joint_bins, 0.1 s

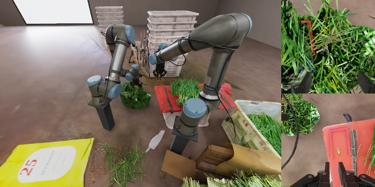R joints -36 -98 -116 -57 91 36, 388 -51 143, 0 -1 -100, 30 -95 1, 20. L joints -91 -130 -131 -4 91 -1, 455 221 -105, 11 0 -99, -1 -100 0, 84. Camera -533 -241 745, 70 29 -65, 38 -92 0

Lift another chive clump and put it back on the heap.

128 128 128 128 128 128 58 128 129 128 127 127 128 243
